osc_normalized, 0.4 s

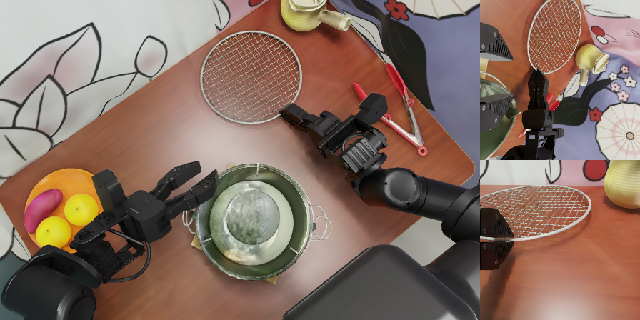R 384 -242 34, 75 7 -66, -65 -6 -75, 5. L 356 12 183, 8 -89 -45, -80 -33 51, 46. Camera 216 31 920, 16 -12 -98, -61 -79 0

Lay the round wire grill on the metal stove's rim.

[0.003, -0.006, 0.146, -0.008, 0.105, -0.008, 1.00, 0.198, -0.102, -0.104, -0.118, 0.370, 0.216, 0.15]
